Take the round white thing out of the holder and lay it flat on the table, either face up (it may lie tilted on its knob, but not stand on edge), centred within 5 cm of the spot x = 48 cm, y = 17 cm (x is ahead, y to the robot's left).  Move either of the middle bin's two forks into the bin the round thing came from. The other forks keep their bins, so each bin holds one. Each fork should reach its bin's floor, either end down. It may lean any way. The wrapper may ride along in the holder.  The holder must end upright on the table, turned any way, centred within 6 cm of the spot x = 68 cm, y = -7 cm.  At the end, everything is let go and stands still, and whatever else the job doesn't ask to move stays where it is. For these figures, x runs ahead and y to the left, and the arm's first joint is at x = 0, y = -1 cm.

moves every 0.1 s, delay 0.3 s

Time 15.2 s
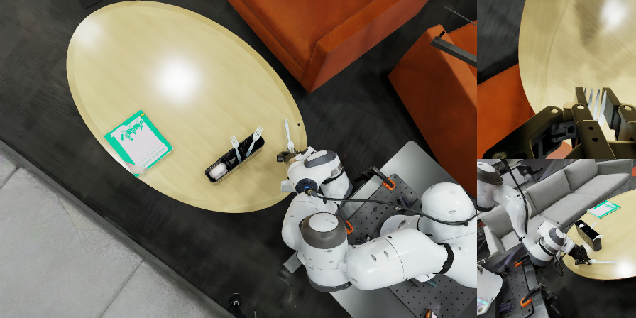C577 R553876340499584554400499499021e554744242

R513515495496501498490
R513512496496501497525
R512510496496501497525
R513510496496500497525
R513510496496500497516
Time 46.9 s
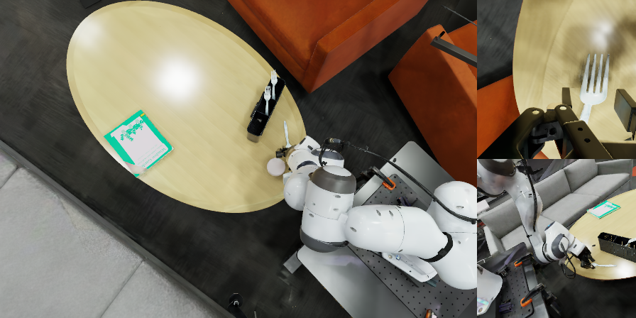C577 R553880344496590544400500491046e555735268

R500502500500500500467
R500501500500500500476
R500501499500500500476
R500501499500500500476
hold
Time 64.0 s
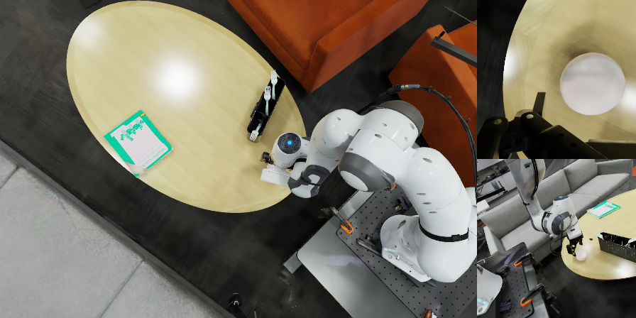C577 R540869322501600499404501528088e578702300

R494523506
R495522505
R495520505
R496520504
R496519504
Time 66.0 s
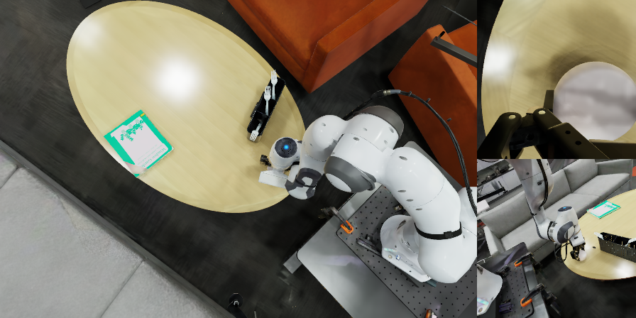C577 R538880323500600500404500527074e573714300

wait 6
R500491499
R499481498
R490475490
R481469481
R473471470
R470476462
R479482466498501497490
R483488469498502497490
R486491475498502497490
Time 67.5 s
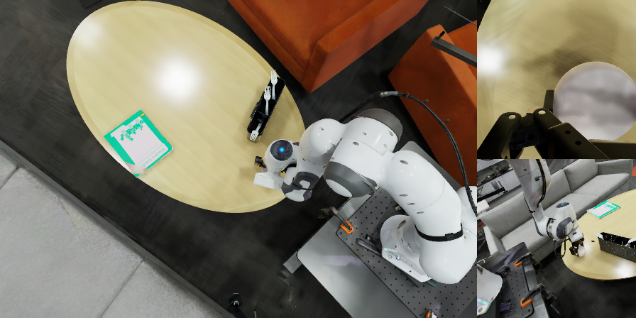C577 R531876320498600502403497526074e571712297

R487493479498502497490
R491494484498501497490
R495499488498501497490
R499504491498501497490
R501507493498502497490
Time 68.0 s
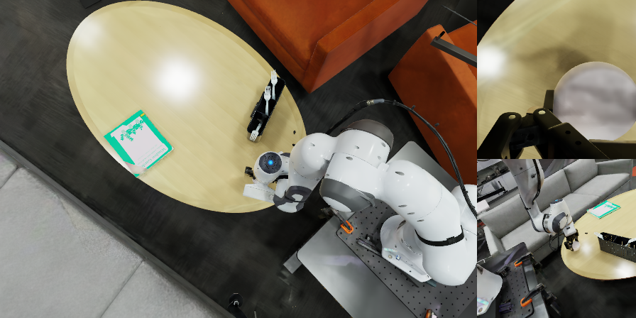C577 R522875310498600502403497526074e567711290

R502508494498502497490
R501507494498502497490
R500506494498501498490
R500504494498501498490
R500503494498501498490
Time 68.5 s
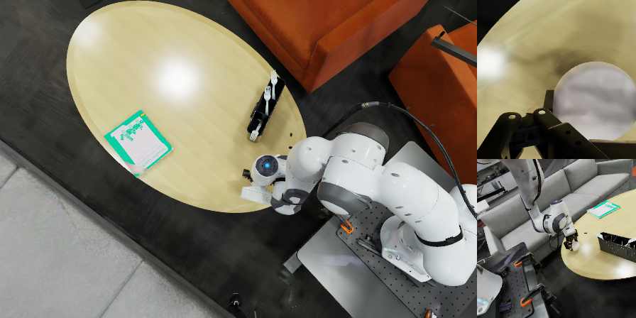C577 R521878309498600501404498526074e565713289

R500502494
R500500494
R500499494
R500499494498501498514
R500499494498501498514
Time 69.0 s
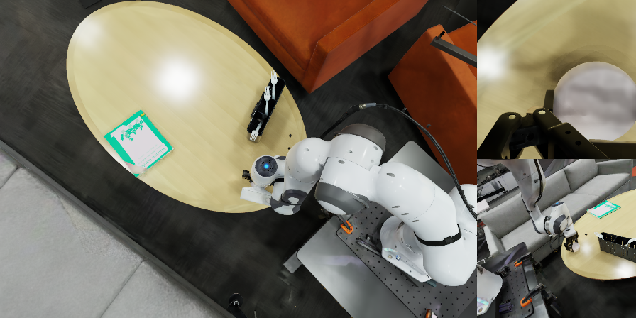C577 R521880309499600501403498526074e565716289

R500499494498501498514
R501499494499501498508
R502498497
R502497499
R502497500
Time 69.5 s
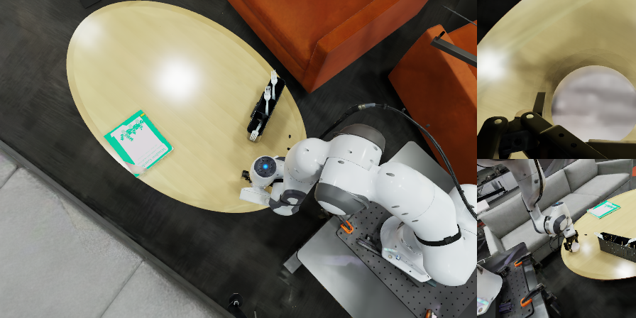C577 R520881307499600500404499527088e565716289

R501497501
R501497500
R501497500
R501497500
R501497500
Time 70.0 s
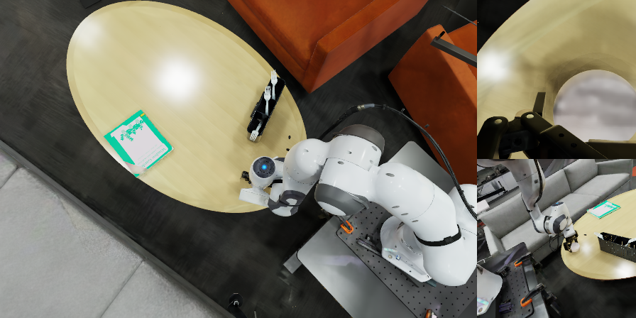C577 R520881307500600500404500527088e565716289

R501497500
R501497500
R502498500
R502499500
R503499500
R503499500
R502499500
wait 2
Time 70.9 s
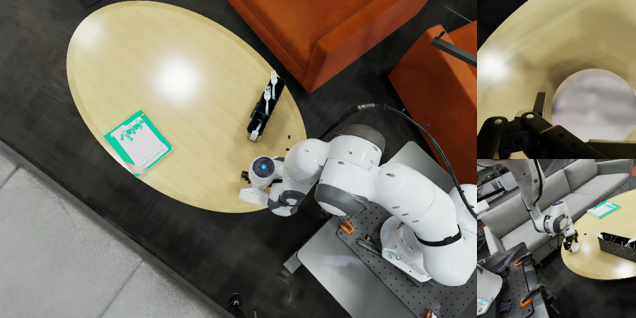C577 R520880307500600500404500527088e565715289

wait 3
R500482501
R500464500
R500446500
R502433499
R503426497
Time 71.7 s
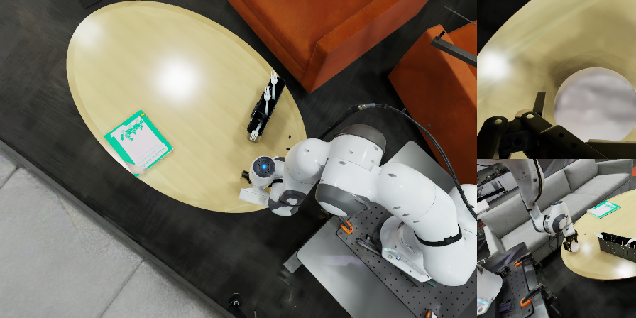C577 R520878307500600501404500527088e566711288

R505423495
R506444494
R506466495
R506486496
R504498497
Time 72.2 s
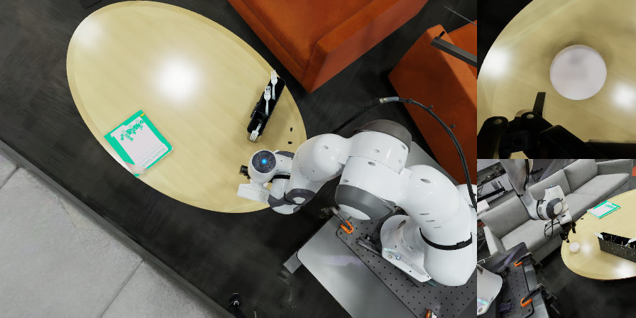C577 R519854308500600502404500528088e572695285

R501502498
R498502500
R497501501
R497501502
R497501501
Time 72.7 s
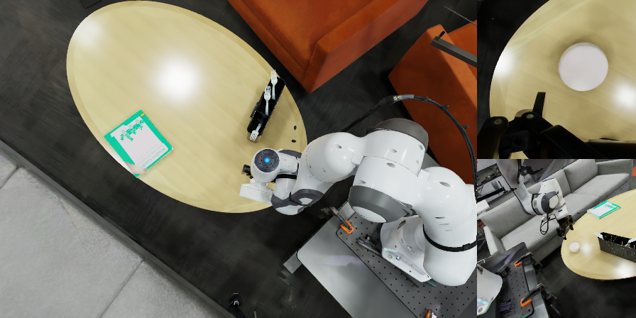C577 R521850307501600501404501528088e576689284

R497502501
R497502500
R497502501
R497502501
R497502501
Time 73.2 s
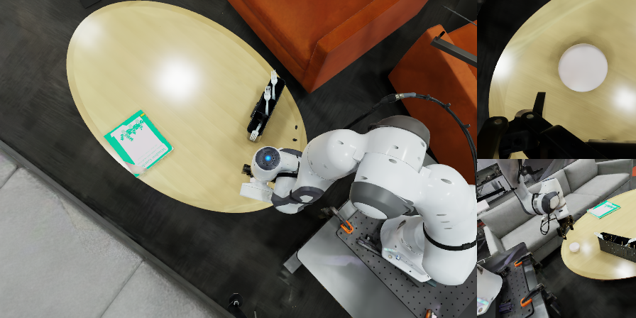C577 R521850307500600500404500527088e577689285

R498502501
R499502500
R500502500
hold
hold
hold
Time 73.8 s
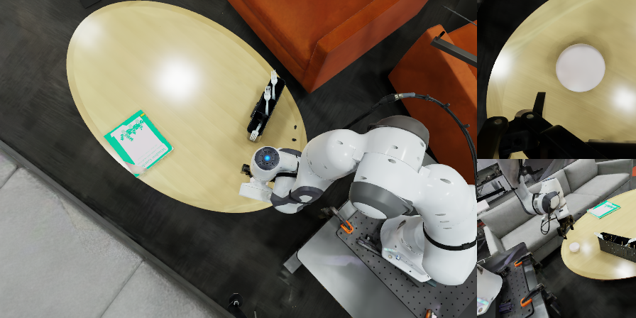C577 R521850307500600500404500527088e577689285

hold
hold
hold
hold
hold
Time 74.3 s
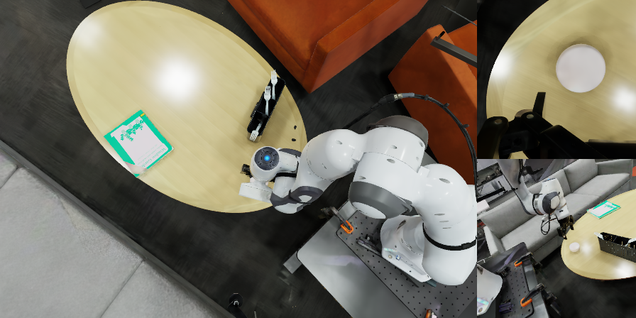C577 R521850307500600500404500527088e577690285

hold
hold
hold
hold
hold
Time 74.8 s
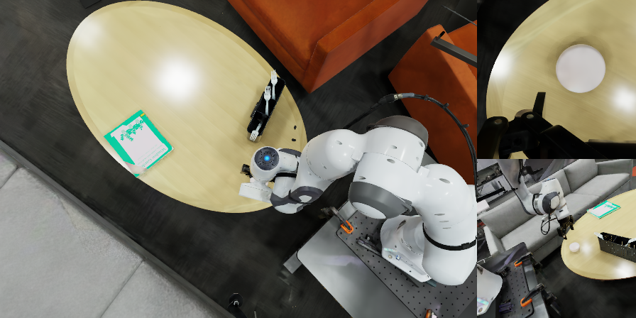C577 R521850307500600500404500527088e576690285

hold
hold
hold
hold
hold
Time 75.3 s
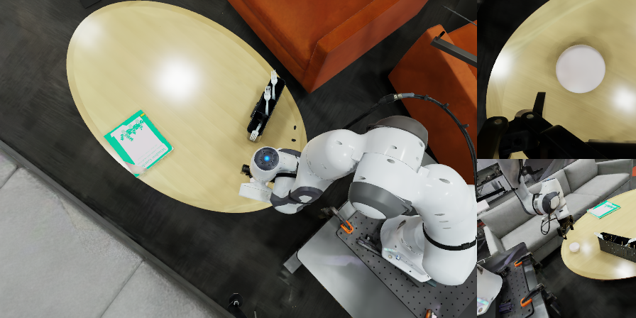C577 R520850307500600500404500527088e576690285

done
